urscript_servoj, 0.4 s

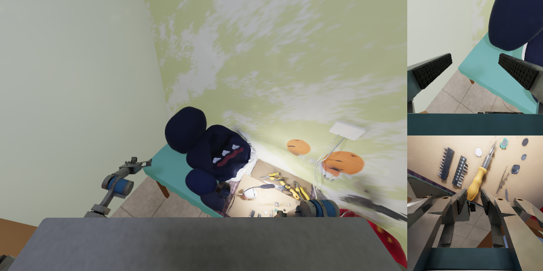R joints 84 -72 -90 -95 18 88 6, 205 -382 94, 0 0 -100, -9 -100 0, 31. L joints -79 -90 103 -102 17 45 -19, 570 403 223, 75 1 -67, 2 -100 0, 93. Torso joints 248. Base. Camera 51 -1 1011, 69 0 -73, 0 -100 -1
servoj([1.4648, -1.2586, -1.5653, -1.6520, 0.3131, 1.5418, 0.1124]) # right
rq_move(170) # right
servoj([-1.3857, -1.5766, 1.7901, -1.7781, 0.2911, 0.7862, -0.3261]) # left
rq_move(1) # left
set_torso([0.248])
set_base([0.000, 0.000, 0.0000])

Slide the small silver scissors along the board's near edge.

servoj([1.4115, -1.2317, -1.4911, -1.5850, 0.3670, 1.4557, -0.1078]) # right
rq_move(167) # right
